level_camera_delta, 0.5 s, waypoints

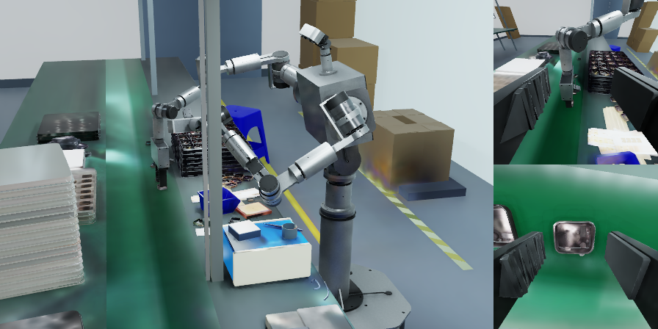R -344 896 2305, 0 100 1, 33 1 -94, 60. L -226 599 2091, -33 24 91, 94 0 34, 63. Base. Head 0 55. Camera 931, 0 34 94, 100 0 0

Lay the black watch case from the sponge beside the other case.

R498433499499500500499 L500500500499500500499 B500500500 E500496
